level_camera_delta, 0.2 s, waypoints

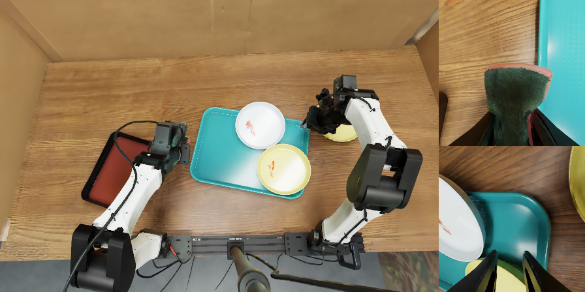R 272 810 352, -34 93 14, 90 36 -23, 22. L -166 806 276, 7 88 47, 99 0 -15, 31. Camera 891, -4 94 33, 100 4 0

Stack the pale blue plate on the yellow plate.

R480485501504499497501 L500500500500500500497
